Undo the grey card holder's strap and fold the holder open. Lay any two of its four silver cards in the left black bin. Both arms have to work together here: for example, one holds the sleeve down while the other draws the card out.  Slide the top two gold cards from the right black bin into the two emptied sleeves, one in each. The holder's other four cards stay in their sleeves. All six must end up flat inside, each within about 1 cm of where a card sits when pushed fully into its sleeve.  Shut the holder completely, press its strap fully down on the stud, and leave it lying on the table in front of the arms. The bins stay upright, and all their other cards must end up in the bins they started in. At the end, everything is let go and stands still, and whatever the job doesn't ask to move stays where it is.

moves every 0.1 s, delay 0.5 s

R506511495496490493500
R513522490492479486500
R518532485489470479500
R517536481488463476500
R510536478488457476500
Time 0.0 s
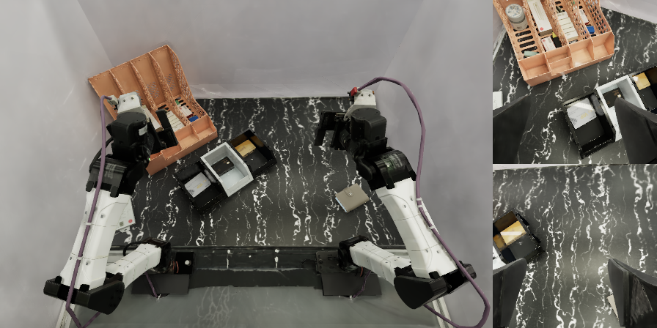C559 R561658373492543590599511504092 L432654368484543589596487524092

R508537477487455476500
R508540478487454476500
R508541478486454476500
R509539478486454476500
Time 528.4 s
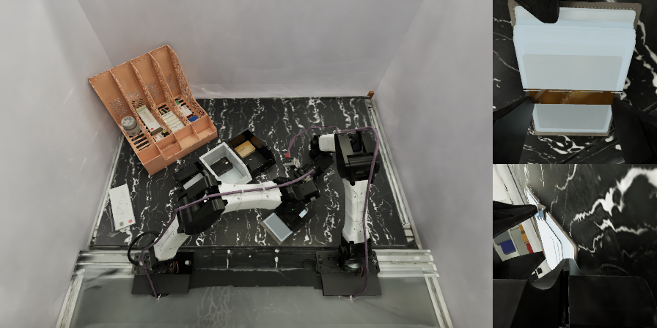C559 R542738350429550450539586531000 L533736333523595520567499426084

R501505502503499500500 L504499502
R501505502503499500500 L503499502
R501505502503499500500 L503499501
R501505502503499500500 L503499501
R501505502503499500500 L502499501
R501505502503499500500 L502499501
R501505502503499500500 L502499501
R501505502503499500500 L502499501
R501505502503499500500 L502499501
R501505502503499500500 L502499501
R501505502503499500500
R501505502503499500500
R501505502503499500500 L502500501
R501505502503499500500 L502500502
R501505502503499500500 L503500502
R501505502503499500500 L503501502
R501505502503499500500 L503501502
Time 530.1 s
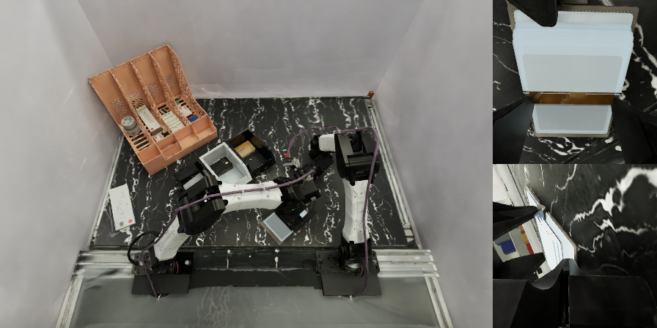C559 R542738350429550450539586531000 L534736334524595520567499425084

R501505502503499500500 L502501502
R501505502503499500500 L502501502
R501505502503499500500 L502500502
R501505502503499500500 L501500502
R501505502503499500500 L501500502
R501505502503499500500
R501505502503499500500
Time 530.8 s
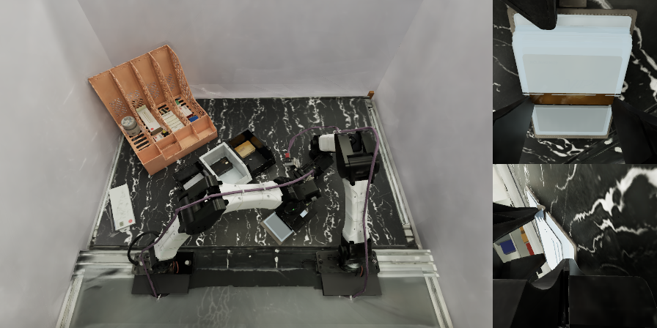C559 R542738350429550450539586531000 L534736334524595520567499425084

R501505502503499500500
R501505502503499500500
R501505502503499500500
R501505502503499500500
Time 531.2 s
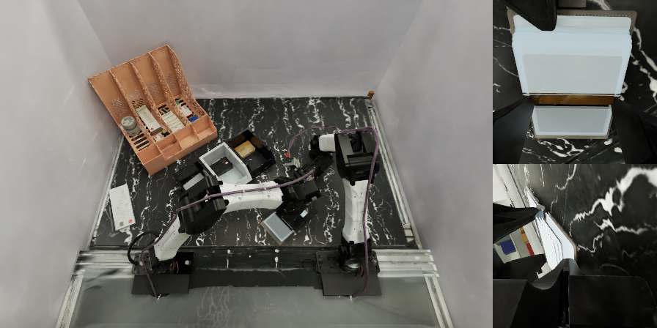C559 R542738350429550450539586531000 L535736334524595520567499425084

R501505502503499500500
R501505502503499500500 L500500501500500499514
R501505502503499500500 L500500501500500499508
R501505502503499500500 L500500500500500499507
R501505502503499500500
R501505502503499500500
R501505502503499500500
R501505502503499500500 L499497498
R501505502503499500500 L498495498
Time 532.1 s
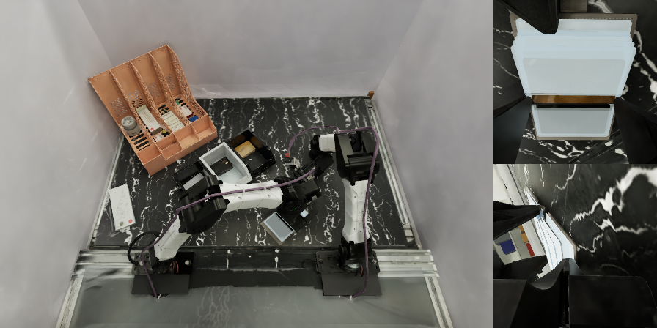C559 R542738350429550450539586531000 L535736334524595520567499425092

R501505502503499500500 L496490497
R501505502503499500500 L495485495
R501505502503499500500 L493480494
R501505502503499500500 L492475493
R501505502503499500500 L491476493
R501505502503499500500 L489481491
R501505502503499500500 L488488491498500504500
R501505502503499500500 L487492490498501505500
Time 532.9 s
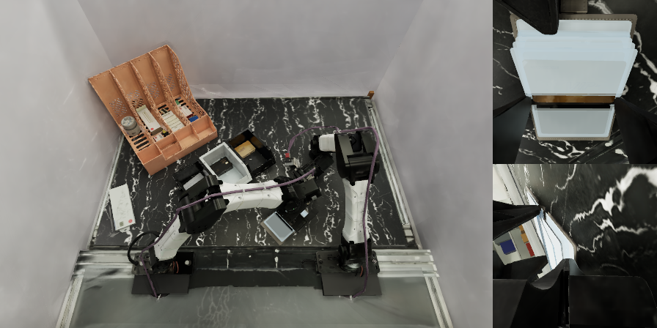C559 R542738350429550450539586531000 L535736335524595520567499425092

R501505502503499500500 L487492490498501505500
R501505502503499500500 L487493490497501505500
R501505502503499500500 L486493490497501505500
R501505502503499500500 L487494490497500504500
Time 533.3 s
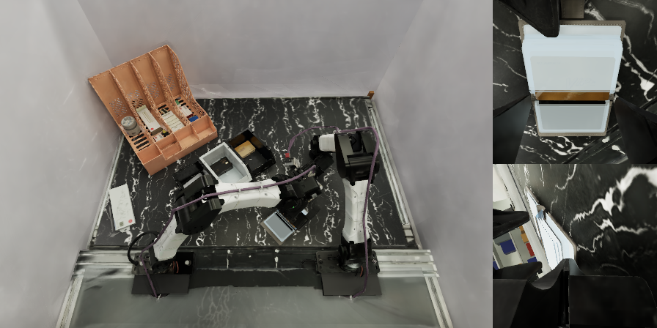C559 R542738350429550450539586531000 L536732335528593522567498425092

R501505502503499500500 L489496491498500504500
R501505502503499500500 L492500493498500503500
R501505502503499500500 L494504495498500503500
R501505502503499500500 L497505496498501502500
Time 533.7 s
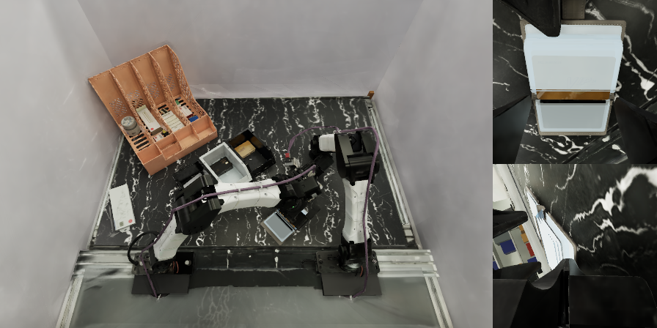C559 R542738350429550450539586531000 L535730335527594522567499426092

R501505502503499500500 L499505497
R501505502503499500500 L500504498
R501505502503499500500 L501504499
R501505502503499500500 L500504499
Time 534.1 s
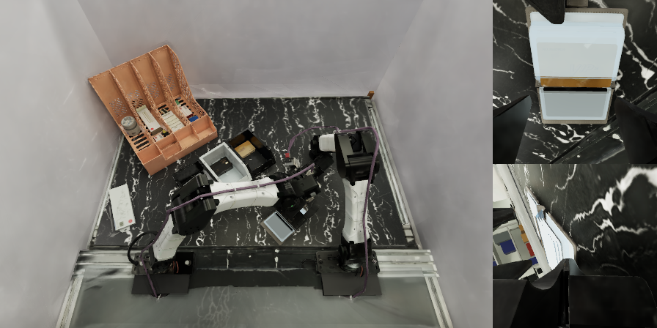C559 R542738350429550450539586531000 L533729334525594522567499426092

R501505502503499500500 L500504500
R501505502503499500500 L500504500
R501505502503499500500 L500504500
R501505502503499500500 L500504501
R501505502503499500500 L500504501
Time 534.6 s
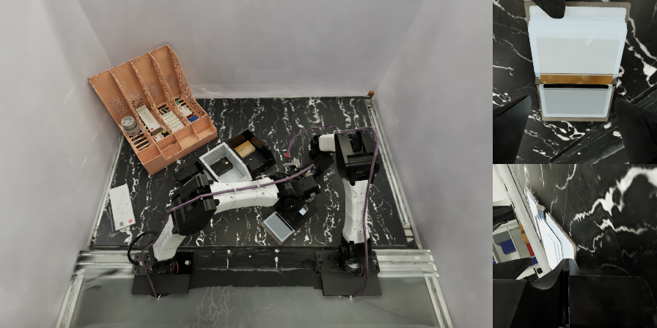C559 R542738350429550450539586531000 L533729334525595521567499426092

R501505502503499500500 L500504501
R501505502503499500500 L500504501
R501505502503499500500 L500503500
R501505502503499500500 L499503500
R501505502503499500500 L499504500
R501505502503499500500 L499503500
R501505502503499500500 L499503500
R501505502503499500500 L499502500
R501505502503499500500 L496497499499484499500
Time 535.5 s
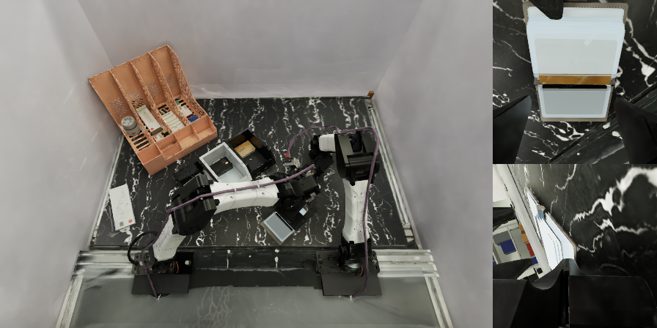C559 R542738350429550450539586531000 L533729334525595521567498426092

R501505502503499500500 L493491497497469497500
R501505502503499500500 L488489494495455495500
R501505502503499500500 L483485492495447494500
R501505502503499500500 L478482491495443493479
R501505502503499500500 L477478491496441492479
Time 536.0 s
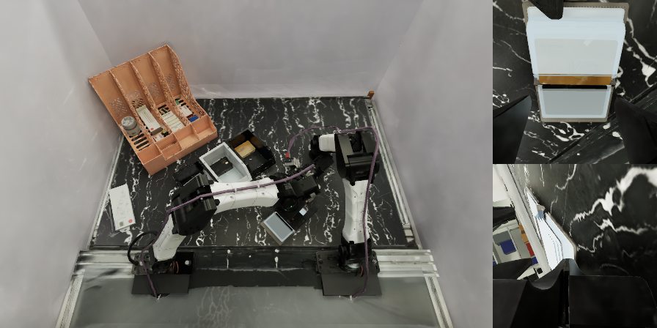C559 R542738350429550450539586531000 L533729333525595521570498429092

R501505502503499500500 L478479493497440491484
R501505502503499500500 L478484493497440491500
R501505502503499500500 L479491494497441492500
R501505502503499500500 L480496495497443493500
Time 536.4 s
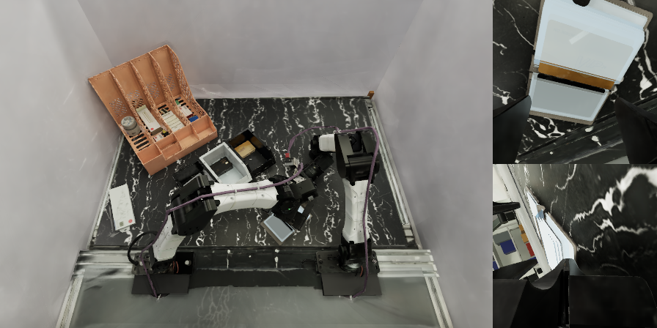C559 R542738350429550450539586531000 L529731330517596524594493466079

R501505502503499500500 L485497498498449494500
R501505502503499500500 L488497501499455494500
R501505502503499500500 L491494503501466496500
R501505502503499500500 L492493503501474497500
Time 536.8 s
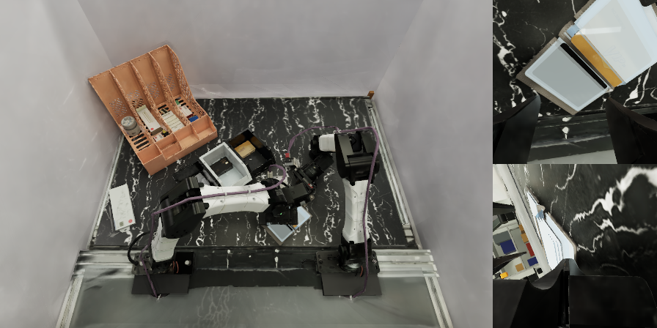C559 R542738350429550450539586531000 L523730327509596527597486517071

R501505502503499500500 L493490504502484498500
R501505502503499500500 L492490503502490500500
R501505502503499500500 L491490503502494501500
R501505502503499500500 L492489503503495501500
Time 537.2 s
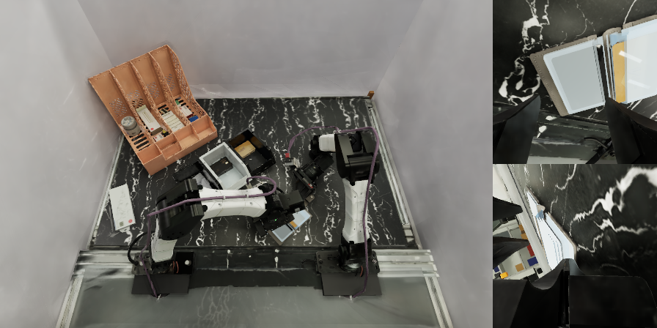C559 R542738350429550450539586531000 L522733326503596526584483551071

R501505502503499500500 L492489502503496501500
R501505502503499500500 L493489502502497501500
R501505502503499500500 L494491501
R501505502503499500500 L496495501
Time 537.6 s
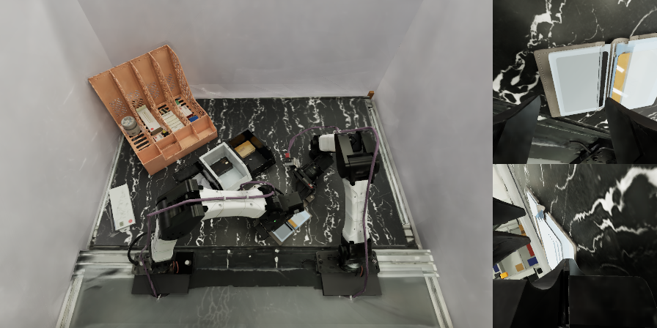C559 R542738350429550450539586531000 L522733326503597526578482560071

R501505502503499500500
R501505502503499500500
R501505502503499500500
R501505502503499500500 L502501501
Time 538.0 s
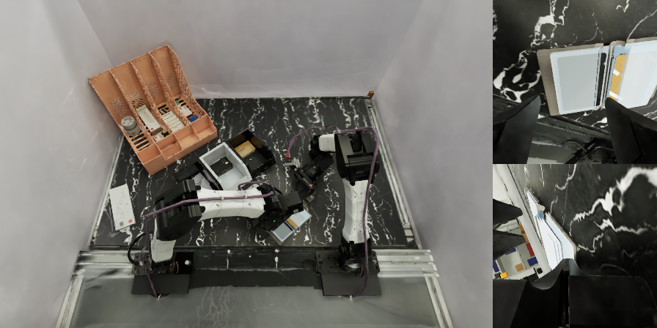C559 R542738350429550450539586531000 L521730327502596528576480562071

R501505502503499500500 L503500501
R501505502503499500500 L503500500
R501505502503499500500 L503500500
R501505502503499500500 L502500500
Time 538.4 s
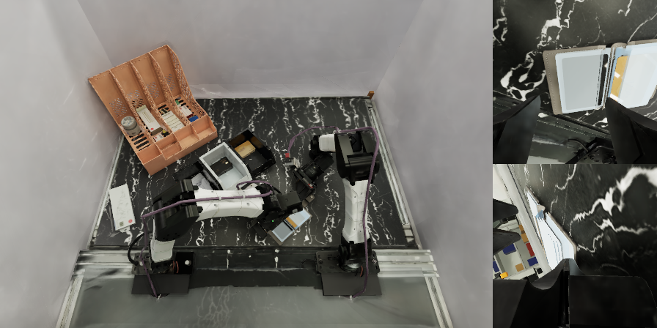C559 R542738350429550450539586531000 L520730327501596528576481562071

R501505502503499500500 L502500501
R501505502503499500500 L502500500
R501505502503499500500 L503505501
R501505502503499500500 L503510501
R501505502503499500500 L503510501
R501505502503499500500 L503514501
R501505502503499500500 L502517501
R501505502503499500500 L501519501
R501505502503499500500 L500518500
R501505502503499500500 L498517499
R501505502503499500500 L497517499
R501505502503499500500 L496518498
R501505502503499500500 L495519498
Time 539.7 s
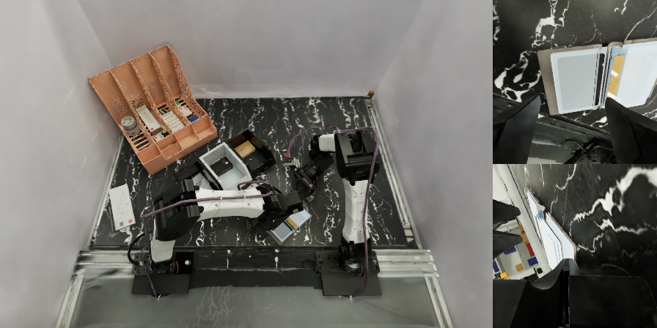C559 R542738350429550450539586531000 L521731327502596529575479562071

R501505502503499500500 L494520498499501503500
R501505502503499500500 L494520498
R501505502503499500500 L494518498
R501505502503499500500 L494516498
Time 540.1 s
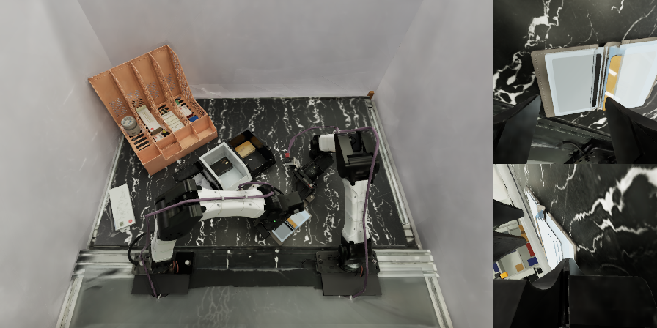C559 R542738350429550450539586531000 L522732327503596529575478562071

R501505502503499500500 L495514498
R501505502503499500500 L494514498499501503500
R501505502503499500500 L494514498499501503500
R501505502503499500500 L494513498
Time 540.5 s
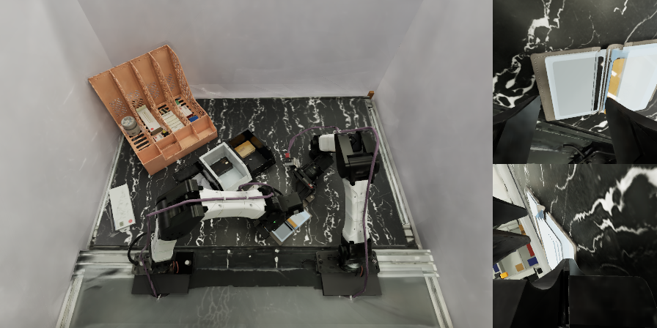C559 R542738350429550450539586531000 L522734327503596529575479562071

R501505502503499500500 L497508498
R501505502503499500500 L499502499
R501505502503499500500 L500501500
R501505502503499500500
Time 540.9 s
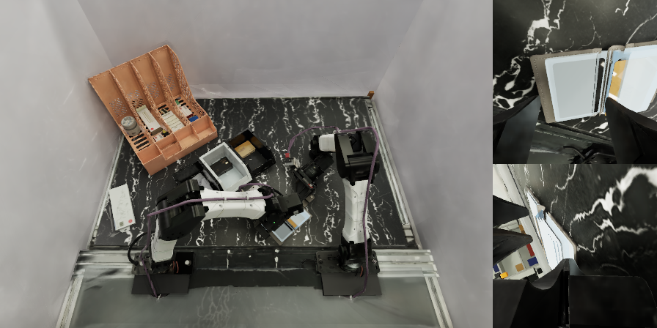C559 R542738350429550450539586531000 L522735327502596529575479562071

R501505502503499500500
R501505502503499500500
R501505502503499500500
R501505502503499500500 L502501501
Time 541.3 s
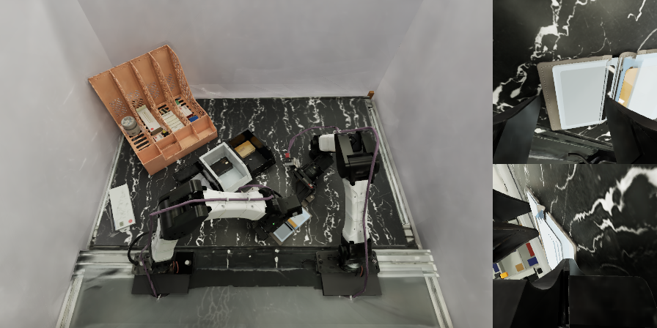C559 R542738350429550450539586531000 L521737327501596528576481562071

R501505502503499500500 L504501503
R501505502503499500500 L505501504
R501505502503499500500 L507500505
R501505502503499500500 L508500506
R501505502503499500500 L508500507
R501505502503499500500 L508498507
R501505502503499500500 L507497507
R501505502503499500500 L507497507
R501505502503499500500 L506497506
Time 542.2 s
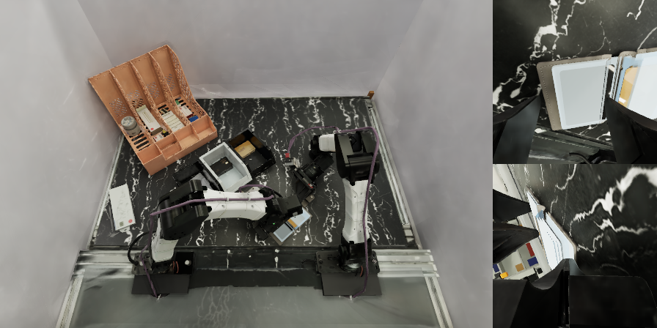C559 R542738350429550450539586531000 L521737327501596528577481561071

R501505502503499500500 L506497506
R501505502503499500500 L506497506
R501505502503499500500 L506497506
R501505502503499500500 L505497506
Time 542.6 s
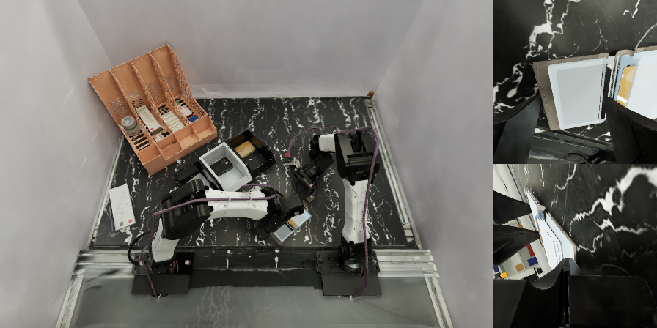C559 R542738350429550450539586531000 L522737327501596528578482560071

R501505502503499500500 L503497504
R501505502503499500500 L503497504
R501505502503499500500 L503497504
R501505502503499500500 L503497504
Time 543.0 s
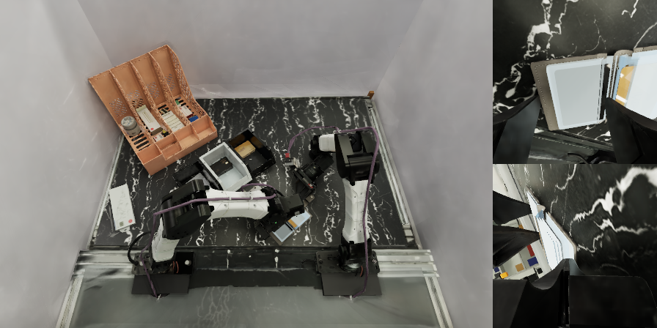C559 R542738350429550450539586531000 L522737328500596528577482561071

R501505502503499500500 L503497503
R501505502503499500500 L503497503
R501505502503499500500 L503497503
R501505502503499500500 L503497503
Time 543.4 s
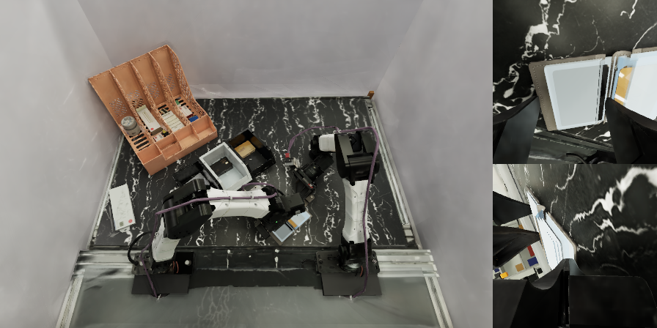C559 R542738350429550450539586531000 L522737328500596527577483561071

R501505502503499500500 L503497503
R501505502503499500500 L503497503
R501505502503499500500 L503497503
R501505502503499500500 L503495503
R501505502503499500500 L503493503
R501505502503499500500 L504490503
R501505502503499500500 L504487504
R501505502503499500500 L505484504
R501505502503499500500 L506482505
R501505502503499500500 L506485505502500497500
R501505502503499500500 L505489504502500497500
R501505502503499500500 L505492504502500497500
R501505502503499500500 L505492504502500497500
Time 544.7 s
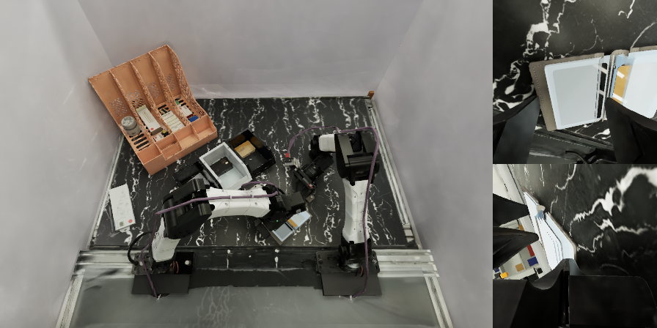C559 R542738350429550450539586531000 L522735328499596526577484562071

R501505502503499500500 L505492504502500497500
R501505502503499500500 L505493504502500497500
R501505502503499500500 L505494504502500497500
R501505502503499500500 L505493503502500497500
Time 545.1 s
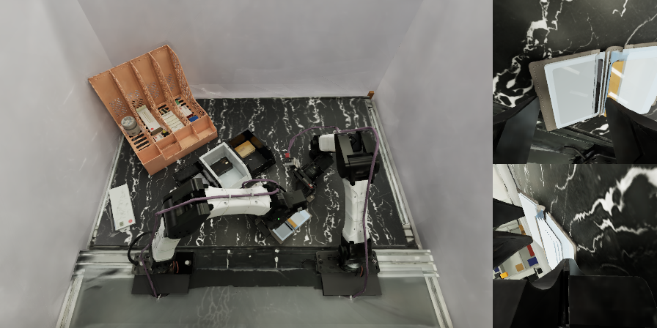C559 R542738350429550450539586531000 L523733328498596526577485562071

R501505502503499500500 L505494503502500497500
R501505502503499500500 L505494503502500497500
R501505502503499500500 L505494503502500497500
R501505502503499500500 L505494503502500497500
R501505502503499500500 L505495503502500497500
R501505502503499500500 L504496503
R501505502503499500500 L504498502
R501505502503499500500 L504500502
R501505502503499500500 L503502502
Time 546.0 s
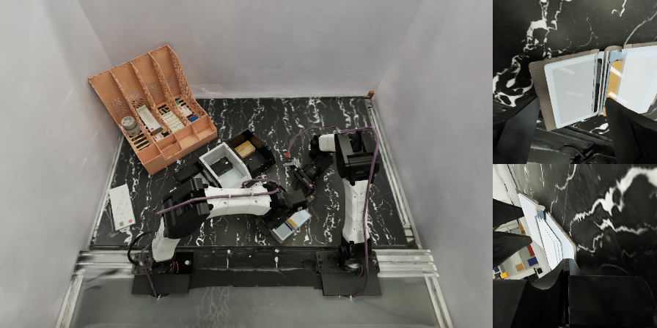C559 R542738350429550450539586531000 L523733328499596527577484562071

R501505502503499500500 L503502501
R501505502503499500500 L502502501
R501505502503499500500 L503502501
R501505502503499500500 L502502501
